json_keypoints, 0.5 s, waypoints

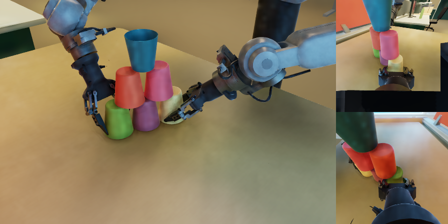R 595 -82 15, 1 61 -79, 100 1 1, 73. L 455 -29 14, 33 -68 -65, -89 -45 2, 73. Camera 946 448 496, -58 -58 -58, -70 71 0
{"right": {"points": [594.7, -155.1, 110.6, 548.8, -82.7, 14.6, 642.1, -81.8, 15.9]}, "left": {"points": [415.8, 53.2, 92.4, 413.8, -49.9, 15.5, 496.8, -8.0, 13.2]}}

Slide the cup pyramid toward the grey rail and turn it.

{"right": {"points": [589.7, -158.5, 109.5, 555.2, -83.0, 14.6, 632.6, -86.9, 15.0]}, "left": {"points": [436.1, 59.0, 97.2, 438.1, -40.8, 20.1, 508.7, -9.3, 20.0]}}
